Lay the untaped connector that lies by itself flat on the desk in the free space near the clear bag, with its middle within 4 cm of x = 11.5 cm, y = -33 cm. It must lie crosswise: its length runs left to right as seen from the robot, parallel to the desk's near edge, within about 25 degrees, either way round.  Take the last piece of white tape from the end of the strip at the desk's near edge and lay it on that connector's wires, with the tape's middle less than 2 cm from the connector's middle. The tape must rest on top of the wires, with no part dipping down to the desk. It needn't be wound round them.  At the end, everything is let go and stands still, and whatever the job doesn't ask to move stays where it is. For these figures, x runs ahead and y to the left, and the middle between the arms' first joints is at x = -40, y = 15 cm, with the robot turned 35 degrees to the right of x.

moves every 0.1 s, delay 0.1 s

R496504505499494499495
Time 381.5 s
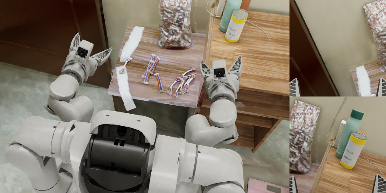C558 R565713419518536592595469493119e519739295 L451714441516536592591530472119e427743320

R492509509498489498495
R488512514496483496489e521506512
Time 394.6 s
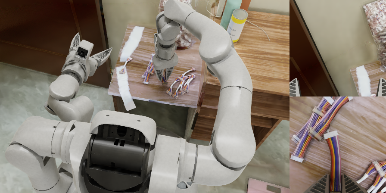C558 R520780445503600501595497530017e551673382 L451714441516536592591530472119e427743320

R512495515501485496490
R514495518501484497490
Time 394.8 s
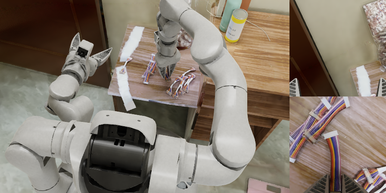C558 R523779448505600503591494540017e546673383 L451714441516536592591530472119e427743320

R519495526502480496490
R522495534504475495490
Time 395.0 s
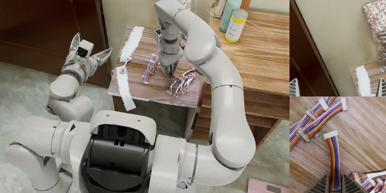C558 R527779452508600504586492551013e544672383 L451714441516536592591530472119e427743320

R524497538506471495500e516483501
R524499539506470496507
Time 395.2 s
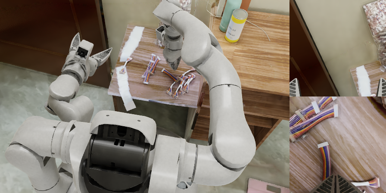C558 R533778459511599508574486566001e545671383 L451714441516536592591530472119e427743320

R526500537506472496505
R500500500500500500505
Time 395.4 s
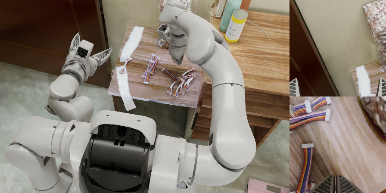C558 R538778467512598515558481579002e549668383 L451714441516536592591530472119e427743320

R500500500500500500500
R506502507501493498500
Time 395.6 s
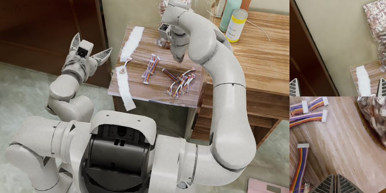C558 R538778468512598516557480579003e550667383 L451714441516536592591530472119e427743320

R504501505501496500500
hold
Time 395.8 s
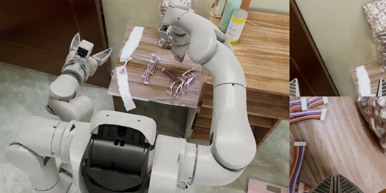C558 R539778469512598517554479582003e550667383 L451714441516536592591530472119e427743320

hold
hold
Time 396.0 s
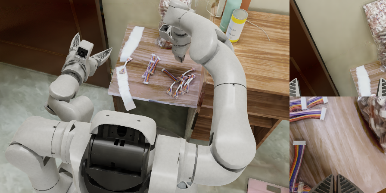C558 R540778469512598517554479582003e551667383 L451714441516536592591530472119e427743320

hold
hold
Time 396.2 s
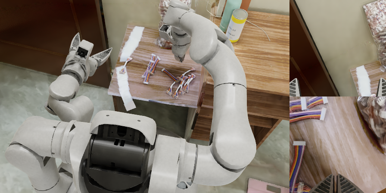C558 R540778469512598517554479582003e551667383 L451714441516536592591530472119e427743320

hold
hold
R494500490497505502527
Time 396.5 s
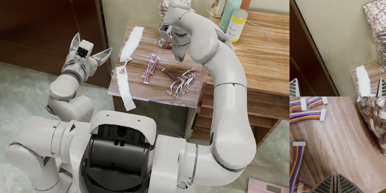C558 R539778469512598517553479582003e551667383 L451714441516536592591530472119e427743320

R488500481494510504527
R482501472491513507515
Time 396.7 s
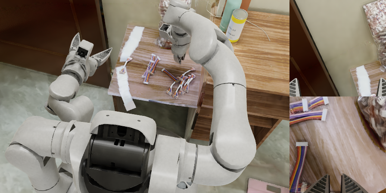C558 R538778467511598514558482580023e550667383 L451714441516536592591530472119e427743320

R478502468491515509505
R483502474493513507500
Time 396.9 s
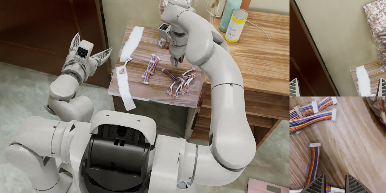C558 R534778461506600507566491575031e548669383 L451714441516536592591530472119e427743320

R491501480494510504500e498507499
R494501488497505503500
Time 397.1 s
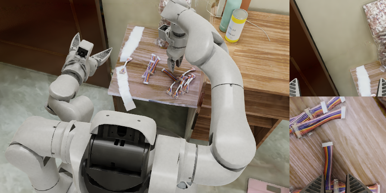C558 R531778457502600503572497569032e548670383 L451714441516536592591530472119e427743320

R496502494
R501500498e499504500
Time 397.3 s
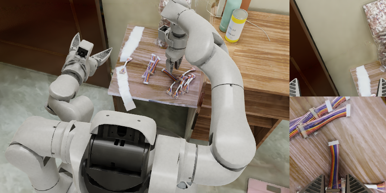C558 R530778455500600501574499567032e548670383 L451714441516536592591530472119e427743320

Re496506500
R503504495
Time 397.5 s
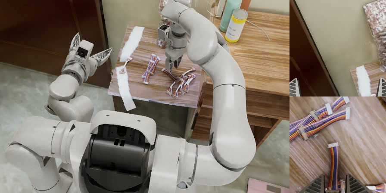C558 R530777456500600502574499567032e548670383 L451714441516536592591530472119e427743320

R500503496
hold
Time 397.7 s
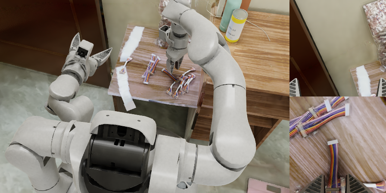C558 R530778455500600501574499567032e548671383 L451714441516536592591530472119e427743320

hold
hold
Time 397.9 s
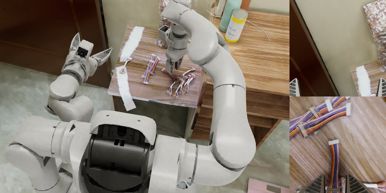C558 R530778455500600501574500567032e548671383 L451714441516536592591530472119e427743320

hold
hold
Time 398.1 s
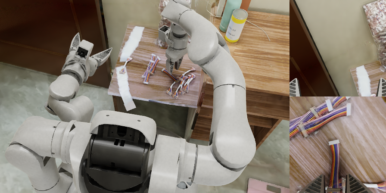C558 R530778454500600501574500567032e548671383 L451714441516536592591530472119e427743320

R499506501500503500500
R498512502500505500500
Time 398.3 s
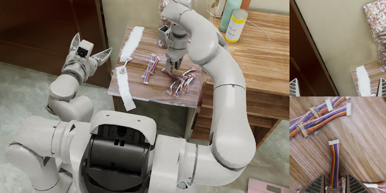C558 R530778455500600501575499566032e548672383 L451714441516536592591530472119e427743320

R497514501499504500500e476528495
R498514500499503499500e476528494
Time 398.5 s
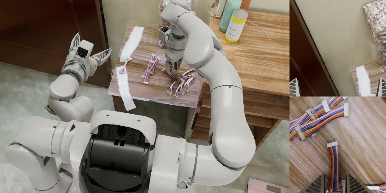C558 R530780455500600501577500564032e546674382 L451714441516536592591530472119e427743320

R494512499
R496508498
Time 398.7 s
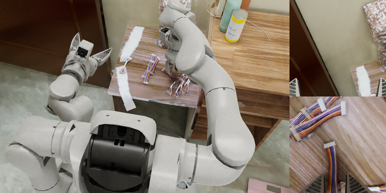C558 R530783455500600501578499562032e540681381 L451714441516536592591530472119e427743320

R498505500e497506498
R499504502
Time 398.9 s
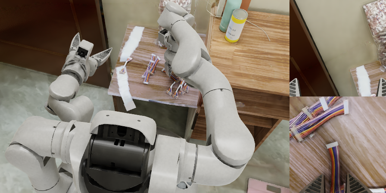C558 R529784455500600500579499562032e537684380 L451714441516536592591530472119e427743320

R498504501500501501500
R498504501
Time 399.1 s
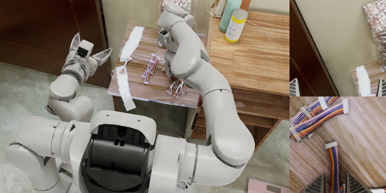C558 R529785455500600500579499562032e537685380 L451714441516536592591530472119e427743320

R499503502
R500503502
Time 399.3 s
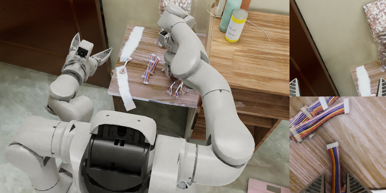C558 R529786455500600500579500561032e536686379 L451714441516536592591530472119e427743320

R501502503
R501502503
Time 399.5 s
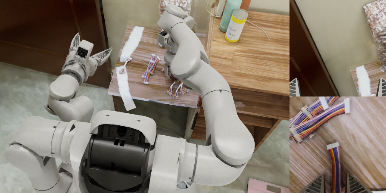C558 R529786455500600500579500561032e536686379 L451714441516536592591530472119e427743320

R500502502
R500503502
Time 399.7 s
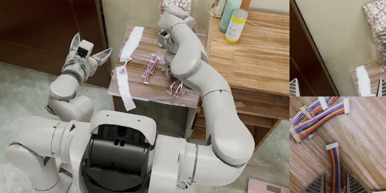C558 R529786455500600501579500561032e536686379 L451714441516536592591530472119e427743320

R501503502
R501502502
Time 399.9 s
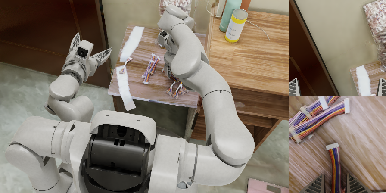C558 R529787455500600501579500561032e536686379 L451714441516536592591530472119e427743320

R500502502
R500502502
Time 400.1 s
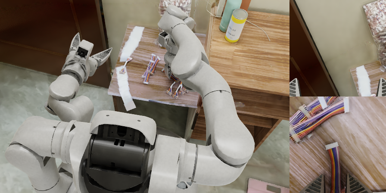C558 R529787455500600501579500561032e536687379 L451714441516536592591530472119e427743320

R500502502
R500502502
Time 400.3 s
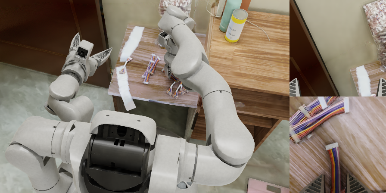C558 R529787455499600501579500561032e536687379 L451714441516536592591530472119e427743320

R500502502
R500502502
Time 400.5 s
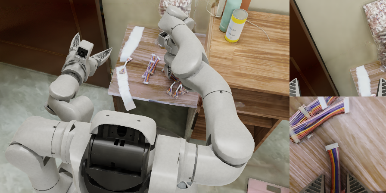C558 R529788455499600501579500561032e536687379 L451714441516536592591530472119e427743320

R500502501
R500502501
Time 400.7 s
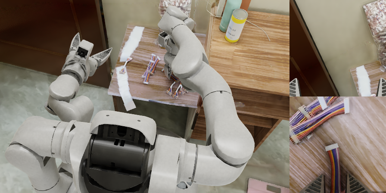C558 R529788455499600501579500561032e535687379 L451714441516536592591530472119e427743320

hold
hold
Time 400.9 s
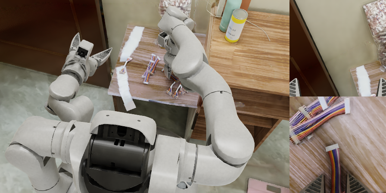C558 R529788455499600501579500561032e535687379 L451714441516536592591530472119e427743320

R501501501
R501501501
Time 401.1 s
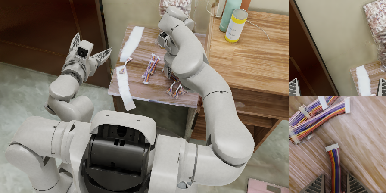C558 R529788455499600501579500561032e535688379 L451714441516536592591530472119e427743320

hold
hold
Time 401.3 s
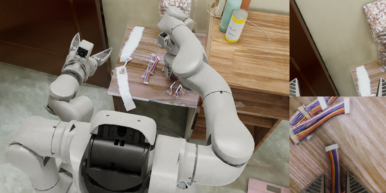C558 R529788455499600501579500561032e535688379 L451714441516536592591530472119e427743320

R500503501
R500504501
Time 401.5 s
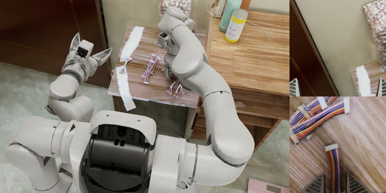C558 R529789455500600502579499561032e535688379 L451714441516536592591530472119e427743320

R500504500
R500504500
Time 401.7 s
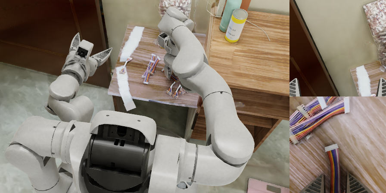C558 R529789455499600502579499561032e535688378 L451714441516536592591530472119e427743320

R500503500
hold
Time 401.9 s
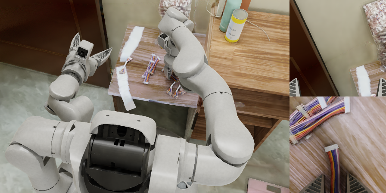C558 R529790455499600502579499561032e535688378 L451714441516536592591530472119e427743320

hold
hold
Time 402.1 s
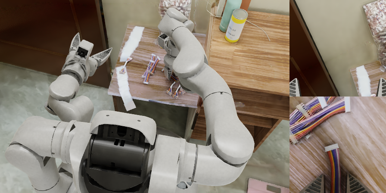C558 R529790455499600502579499561032e535689378 L451714441516536592591530472119e427743320

R500500500500500500475
R500500500500500500475
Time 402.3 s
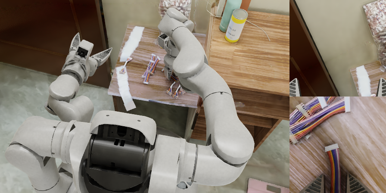C558 R529790455499600502579499561024e535689378 L451714441516536592591530472119e427743320

R500500500500500500492
R500500500500500500493
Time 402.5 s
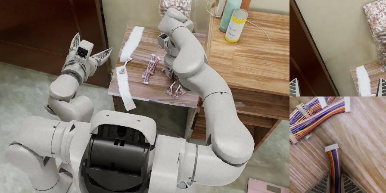C558 R529790455499600502579499561014e535689378 L451714441516536592591530472119e427743320

R500500500500500500494
R500500500500500500494
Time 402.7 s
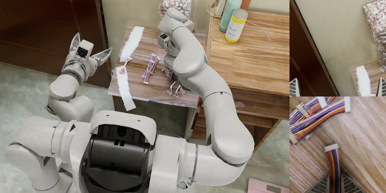C558 R529790455499600502579499561014e535689378 L451714441516536592591530472119e427743320

R500496500
R500492500
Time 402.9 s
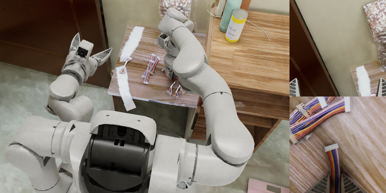C558 R529790455499600502579499561014e535688378 L451714441516536592591530472119e427743320

R500486501
R500482501
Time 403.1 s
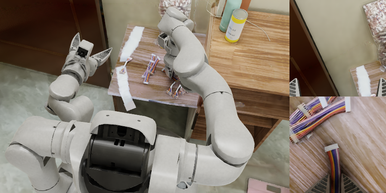C558 R529789455500600501579500561014e535687379 L451714441516536592591530472119e427743320

R501479501e533474510
R502477502e531474508
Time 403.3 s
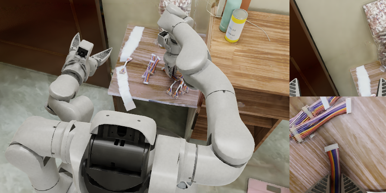C558 R528786454500600500579500561014e538684380 L451714441516536592591530472119e427743320

R504479507e520483505
R509490503
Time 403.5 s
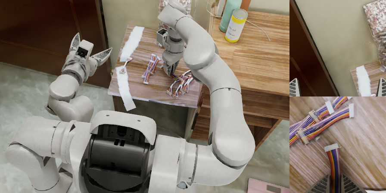C558 R528782455499600502579500562014e543680381 L451714441516536592591530472119e427743320

R503501498
R499501498
